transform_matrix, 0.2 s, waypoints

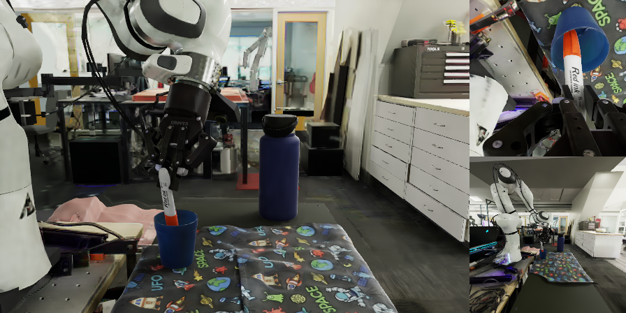R 245 81 150, -20 -41 -89, 93 -36 -4, 20. Camera 363 -539 325, -1 98 -21, 100 1 0
matrix: 0.308 0.931 -0.197 0.245 0.838 -0.364 -0.406 0.081 -0.450 -0.040 -0.892 0.150; gripper: 0.020

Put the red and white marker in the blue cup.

matrix: 0.316 0.935 -0.159 0.250 0.831 -0.354 -0.428 0.076 -0.457 0.003 -0.890 0.129; gripper: 0.000
